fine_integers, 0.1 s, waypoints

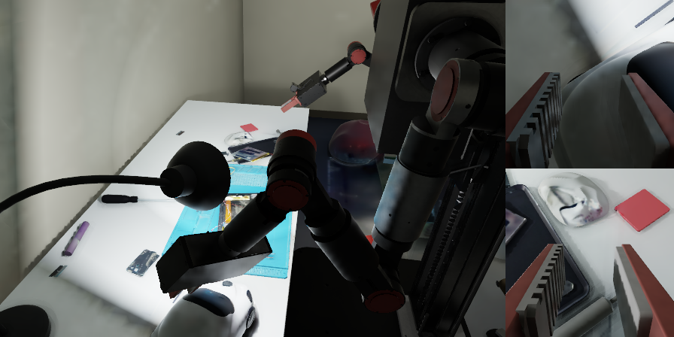R 308 -390 125, 77 3 -64, 3 -100 -1, 23. L 396 435 135, 56 -11 -82, -65 -67 -36, 26. Camera 214 792 608, 15 -83 -53, -98 -18 0
30798,-39022,12524,-28262,-304,-13184,2291,39568,43454,13547,-26030,12091,-8770,2599

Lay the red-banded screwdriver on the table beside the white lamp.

30801,-39015,12528,-28252,-321,-13244,2227,35985,32207,9149,-27467,14811,-9822,2427
